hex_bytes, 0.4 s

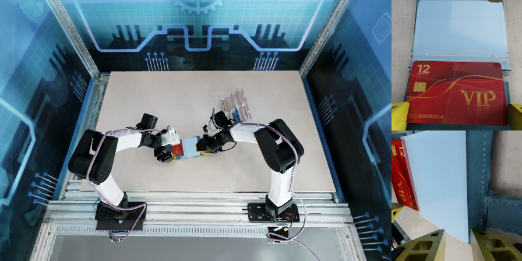R 10 932 424, -67 73 -10, 73 68 10, 22. L -119 931 440, 61 79 11, 18 0 -98, 84. Camera 953, -1 87 50, 100 1 0

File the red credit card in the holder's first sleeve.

8057F9803800800800C3D7FB7FC7FF80080080036E
